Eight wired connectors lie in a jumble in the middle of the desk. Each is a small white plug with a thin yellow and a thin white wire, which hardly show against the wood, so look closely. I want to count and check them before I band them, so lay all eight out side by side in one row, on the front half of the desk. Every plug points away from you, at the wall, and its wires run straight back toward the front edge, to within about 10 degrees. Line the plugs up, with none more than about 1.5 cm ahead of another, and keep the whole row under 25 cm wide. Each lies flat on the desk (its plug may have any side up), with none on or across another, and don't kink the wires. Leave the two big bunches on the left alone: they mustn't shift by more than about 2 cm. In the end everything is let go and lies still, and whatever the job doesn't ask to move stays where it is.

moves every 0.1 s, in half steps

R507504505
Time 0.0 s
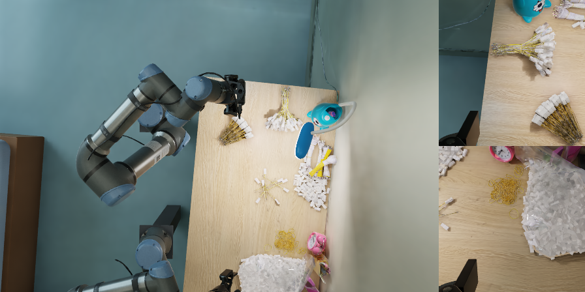C592 R517893106548588502502501400087 L522891285549587498498499400087

R523518523502498500500
R549540548506494499500
R569564575508492499500
R581584598512490498500
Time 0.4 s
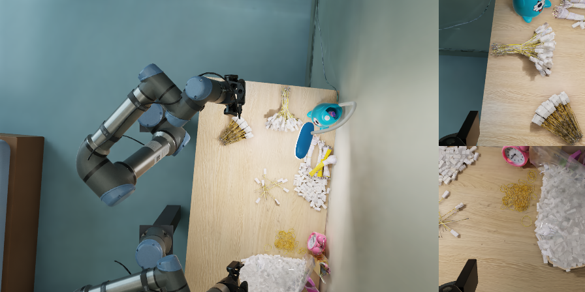C592 R526900116548587506506504400087 L522891285549587498498499400087

R581602618512488498500
R575616631514486498500
R562626639514484498500
R544632639516484500500
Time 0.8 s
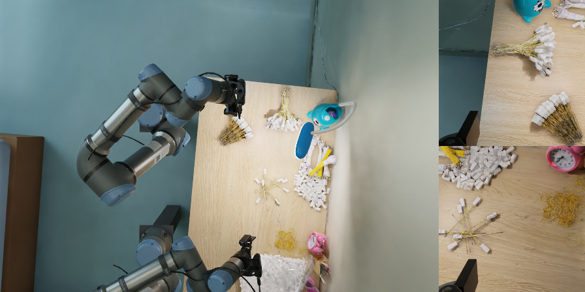C592 R539921139548586518514513402087 L522891285549587498498499400087

R525632634516484502500
R508626624514486502500
R493616610512486502500
R483602593512488500500
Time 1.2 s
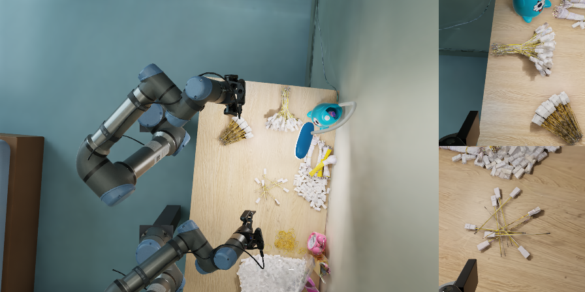C592 R540943160546584530523521405087 L522891285549587498498499400087

R478582574510490503500
R480562555508492501500
R486538532504494501500
R492518515
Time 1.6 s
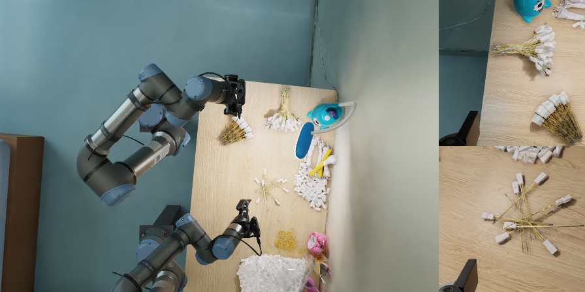C592 R537953169544582536527526407087 L522891285549587498498499400087

R497504505
hold
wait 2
R500500500
R504502499498496500500
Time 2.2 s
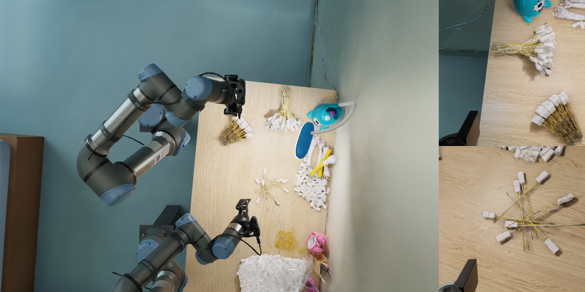C592 R537954170543583536528526407087 L522891285549587498498499400087

R508504501494492499500
R512506502490486497500
R517506504485482496500
R521508505481478497500
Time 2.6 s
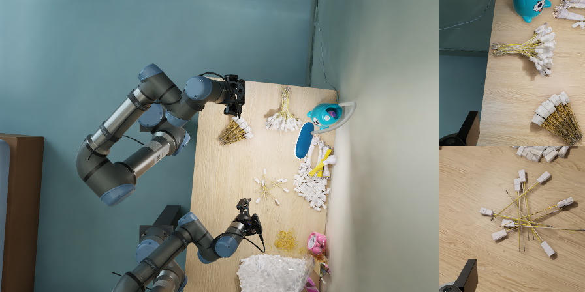C592 R539955170541584534536519409087 L522891285549587498498499400087

R525510505479474495500
R527512504477470495500
R529514502475464495500
R531514504473462498500
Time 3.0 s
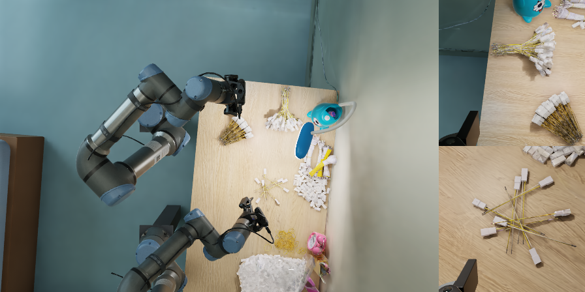C592 R543957171538587530551507414087 L522891285549587498498499400087

R533516503473458498500
R535518503473456498500
R535520501473454498500
R535520503474452500500
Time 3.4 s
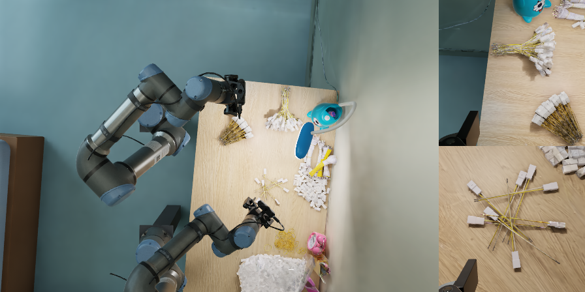C592 R549960171531592524575492435087 L522891285549587498498499400087

R536520501472450500500
R538522501474446502500
R536524499474446502500
R536524499476446503500
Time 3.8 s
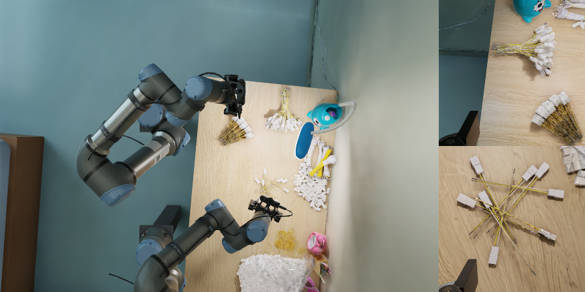C592 R555964171523596517592484465087 L522891285549587498498499400087

R534524499476446503500
R534524497479446505500
R532526495481446507500
R531526494483448506500
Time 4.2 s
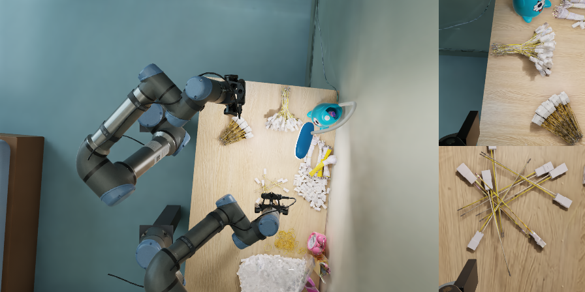C592 R561969171515598511599485500087 L522891285549587498498499400087

R529524494483450508500
R526522496485452508500
R525522494487454508500
R523522495489456508500
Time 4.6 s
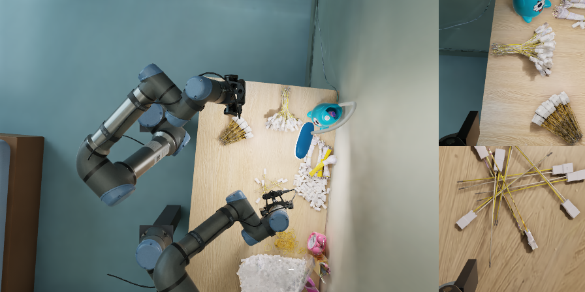C592 R565973170508600505595491531087 L522891285549587498498499400087

R521520493491460507500
R518518495493464507500
R515516494493470507500
R514514496495474507500
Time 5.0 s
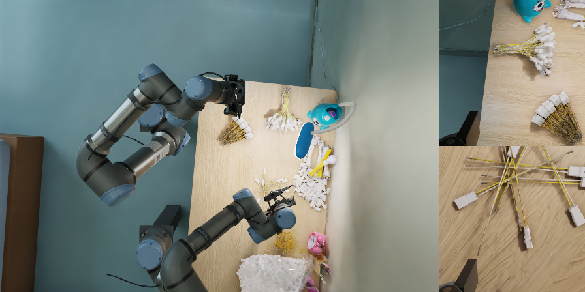C592 R568976169503600502587496549087 L522891285549587498498499400087

R512510496497480507500
R510508497499484504500
R506506499498490502500
R504504499
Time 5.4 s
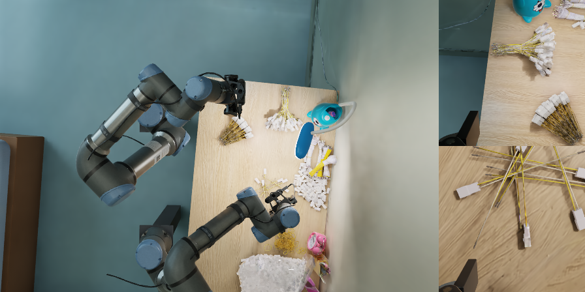C592 R569977169500600500581500559087 L522891285549587498498499400087

hold
hold
hold
hold
R502510500502500502460
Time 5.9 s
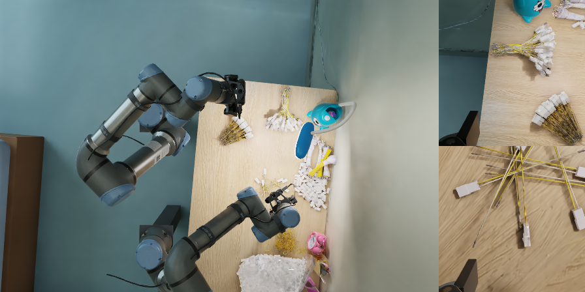C592 R569977169500600500581500559087 L522891285549587498498499400087

R502522498505498503460
R502530498507498505460
R502530498507498507460
R500530498507498507469
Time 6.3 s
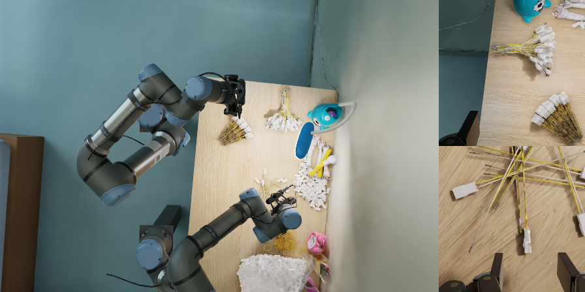C592 R570982169497600504580501560041 L522891285549587498498499400087

R502530500509498505476
R502528500509496505489
R500532498507498505500
R502530498507496507500
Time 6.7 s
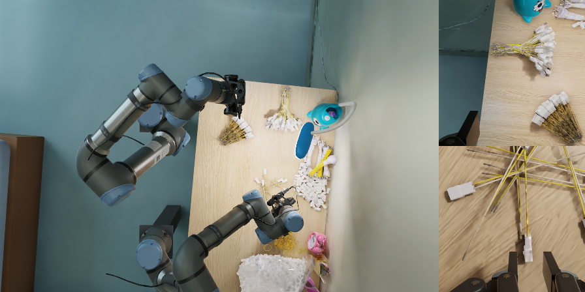C592 R570987169493599508579500562023 L522891285549587498498499400087

R502530500507498505500
R502530498505498503500
R500528500
R498528498
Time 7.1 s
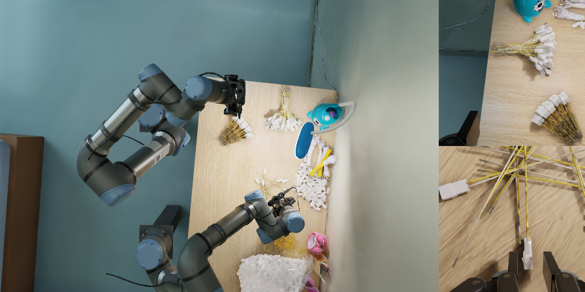C592 R570992169491599511578500562023 L522891285549587498498499400087

R498524498
R500518498
R500514498
R500508498
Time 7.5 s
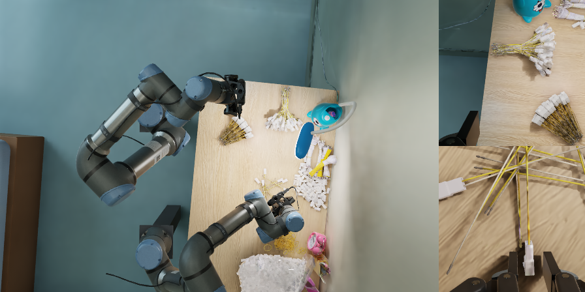C592 R570995169491599511578500562023 L522891285549587498498499400087

R500506498
R498502498500500500493
R498502498500500500493
R498502498500500500477
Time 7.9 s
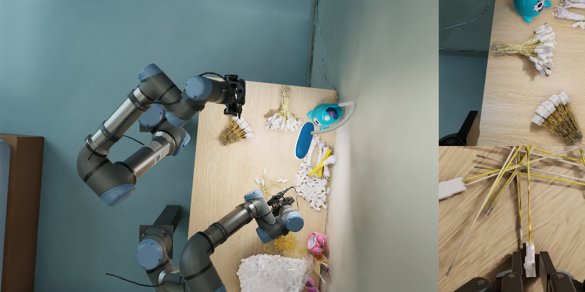C592 R570996169491599511578500562017 L522891285549587498498499400087

R500500500500500500483
R500500500500500500484
R500500498500500500494
R500490500500500500494
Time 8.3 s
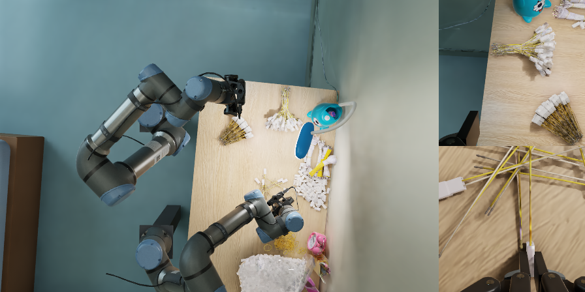C592 R570996169491599511578500562006 L522891285549587498498499400087

R500482500500500500494
R502458500489500492494
R504440499477500479494
R502428500479484481494
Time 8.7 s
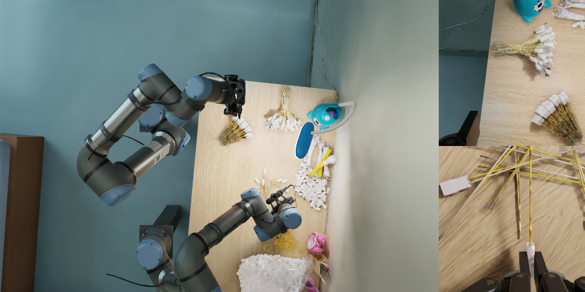C592 R571988168498600502578500563006 L522891285549587498498499400087

R500430500491468491494
R500456502500472500494
R502478502502488500494
R500498500
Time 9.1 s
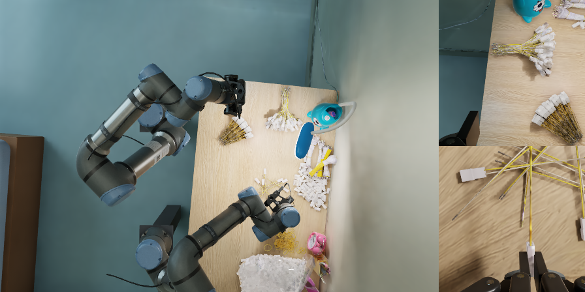C592 R571982168500600500569500573006 L522891285549587498498499400087

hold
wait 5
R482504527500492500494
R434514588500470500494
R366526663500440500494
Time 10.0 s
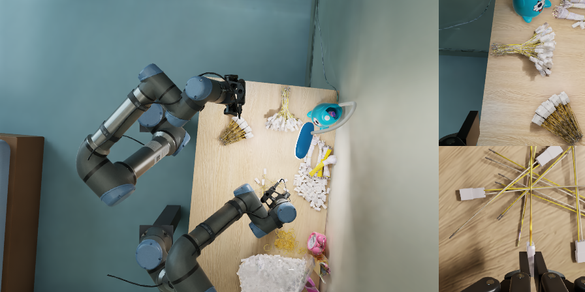C592 R564983177500600500561500580006 L522891285549587498498499400087

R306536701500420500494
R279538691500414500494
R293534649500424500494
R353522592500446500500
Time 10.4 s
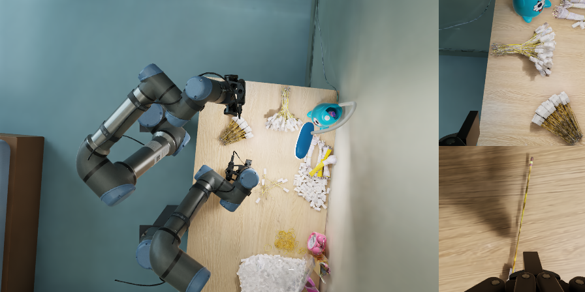C592 R527989208499600500516500599000 L522891285549587498498499400087

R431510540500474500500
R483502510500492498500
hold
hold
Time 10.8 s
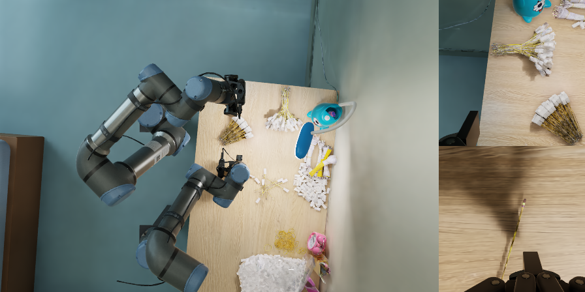C592 R522990211500600500508500600000 L522891285549587498498499400087

hold
hold
R500492500500500500523
R500482500500500500523
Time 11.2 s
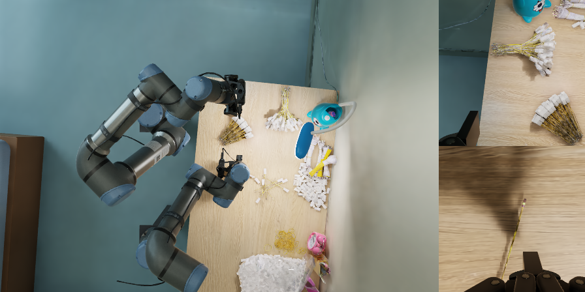C592 R522989211500600500508500600006 L522891285549587498498499400087

R500472500500500500523
R500468502500500500510
R500480502
R500490502
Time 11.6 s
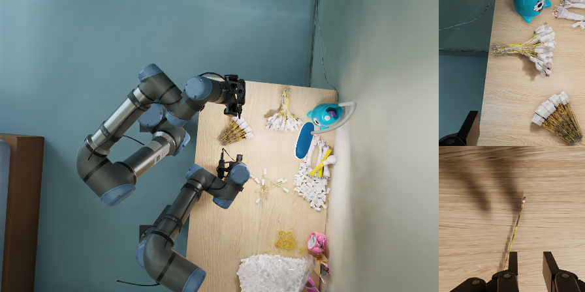C592 R522985211500600500508500600023 L522891285549587498498499400087

hold
hold
R532494481500518500500
R589484443500548500500
R612480421500560500500
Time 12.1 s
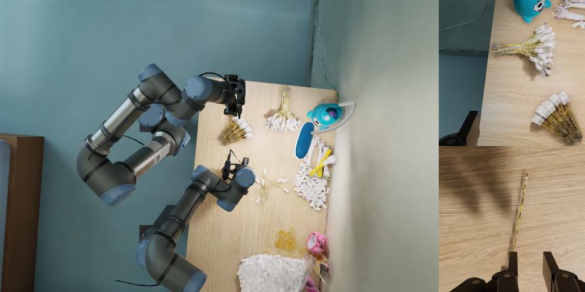C592 R530983206500600500525500597023 L522891285549587498498499400087

R573488445500538500500
R522498481500512500500
hold
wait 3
R502514498
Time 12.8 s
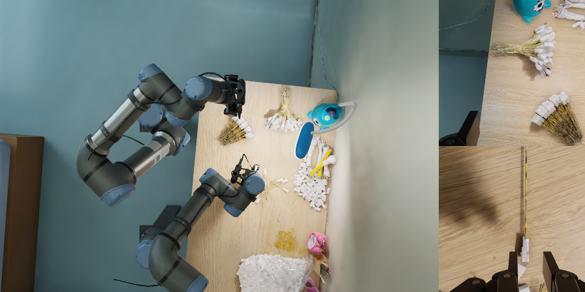C592 R536982201500600500535500594023 L522891285549587498498499400087

R508524497500502502500
R509532495
R511532494500504500500
R512530496
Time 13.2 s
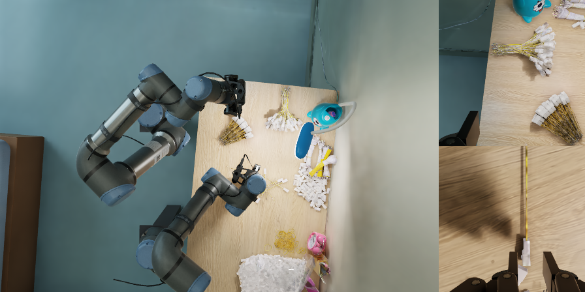C592 R538987201500600500537500593023 L522891285549587498498499400087

R511532494500504500500
R507532495
R503532495
R500528498
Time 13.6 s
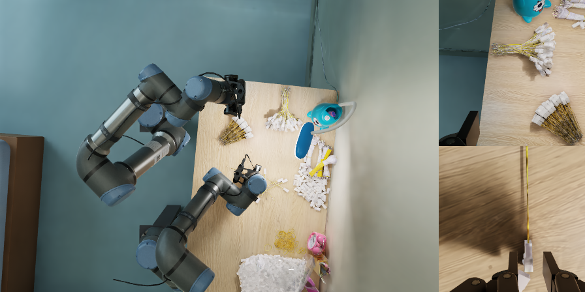C592 R539993200500600500538500593023 L522891285549587498498499400087

R500522498
R500516500
R500512500
R500508500
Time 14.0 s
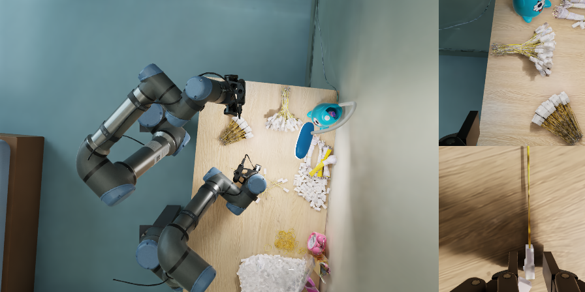C592 R539996200500600500538500593023 L522891285549587498498499400087

R500506498
R500504498498500500493
R500502500498500500493
R500500500500500500493
